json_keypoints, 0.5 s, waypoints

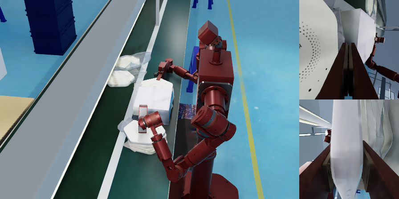R 337 -415 103, 16 99 -4, 0 -4 -100, 20. L 366 75 163, 13 -86 -49, 4 -49 87, 0. Camera 122 1552 1300, 11 -82 -56, -99 -14 0
{"right": {"points": [317.5, -533.6, 107.7, 337.1, -414.4, 122.5, 337.2, -416.1, 82.8]}, "left": {"points": [350.0, 178.5, 222.6, 366.2, 70.4, 172.1, 365.4, 80.2, 154.7]}}

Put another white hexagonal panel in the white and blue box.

{"right": {"points": [317.8, -502.0, 104.8, 337.5, -383.3, 110.9, 337.5, -384.1, 90.5]}, "left": {"points": [351.2, 144.4, 220.0, 361.0, 41.2, 158.8, 360.4, 52.7, 142.5]}}
